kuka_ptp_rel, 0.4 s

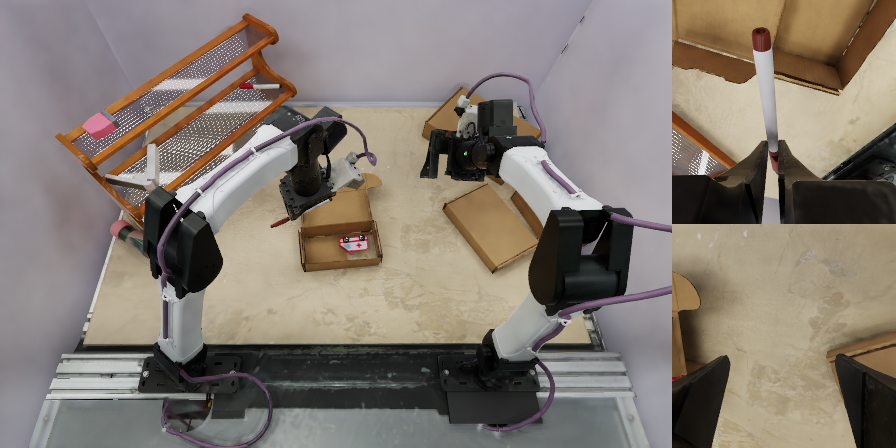R joints 2 100 76 -29 -15 6, 427 -239 129, 57 29 -77, 11 -96 -28, 87. L joints -38 116 111 -81 0 28, 307 93 149, 5 -3 -100, -91 -41 -3, 8. Camera -114 13 861, 48 -1 -88, 0 -100 1

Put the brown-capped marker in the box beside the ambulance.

R: GRIP(86.6)
L: PTP_REL {A1 -2.34, A2 1.45, A3 -0.37, A4 1.40, A5 8.08, A6 3.45}
L: GRIP(0.0)
